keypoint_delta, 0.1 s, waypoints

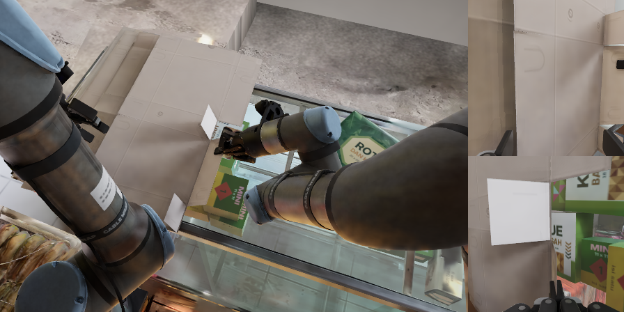R -41 775 481, -72 66 20, 64 75 -18, 2. L -337 731 500, 68 71 -18, 68 -71 -19, 87. Camera 811, 0 86 52, 100 0 0

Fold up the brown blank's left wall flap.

R499499500503504498497497500 L504522501503496500497503502
